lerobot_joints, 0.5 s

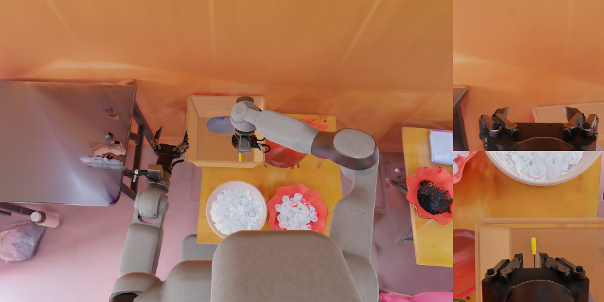R joints 19 73 -79 70 -18 32 -63, 511 -48 128, -2 -4 -100, 2 100 -4, 23. L joints 76 -73 -27 -116 -17 23 -2, 539 207 279, 96 -15 -26, -15 -99 1, 88. Camera 80 26 1328, 34 0 -94, -1 -100 0
{"right_j1.pos": 19.3, "right_j2.pos": 72.7, "right_j3.pos": -79.1, "right_j4.pos": 69.9, "right_j5.pos": -17.5, "right_j6.pos": 31.6, "right_j7.pos": -63.4, "right_grip.pos": 26, "left_j1.pos": 76.1, "left_j2.pos": -73.1, "left_j3.pos": -26.9, "left_j4.pos": -115.8, "left_j5.pos": -17.2, "left_j6.pos": 22.8, "left_j7.pos": -1.8, "left_grip.pos": 100}

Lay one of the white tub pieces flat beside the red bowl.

{"right_j1.pos": 24.4, "right_j2.pos": 64.7, "right_j3.pos": -77.1, "right_j4.pos": 94.3, "right_j5.pos": -14.4, "right_j6.pos": 15.6, "right_j7.pos": -74.9, "right_grip.pos": 27, "left_j1.pos": 76.1, "left_j2.pos": -73.1, "left_j3.pos": -26.9, "left_j4.pos": -115.8, "left_j5.pos": -17.2, "left_j6.pos": 22.8, "left_j7.pos": -1.8, "left_grip.pos": 100}
